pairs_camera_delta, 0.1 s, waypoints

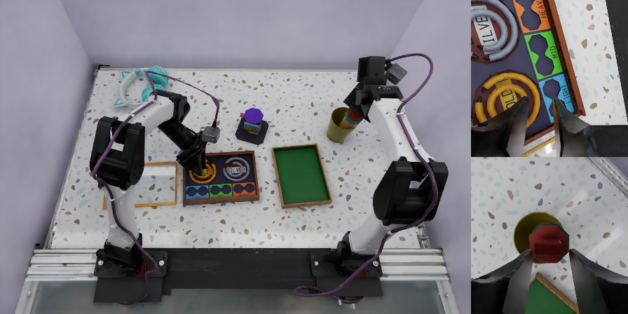R 381 -147 968, 42 -15 89, 73 65 -23, 45. L -103 36 986, 66 67 34, -22 61 -77, 26. Camera 964, 1 -48 -88

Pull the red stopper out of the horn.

R: position x=+1 y=-2 z=+16 rotation rx=+0.8 ry=-1.1 rz=-0.6 grip=+1 | L: position x=+19 y=-7 z=-15 rotation rx=-9.2 ry=-5.6 rz=-5.9 grip=+6
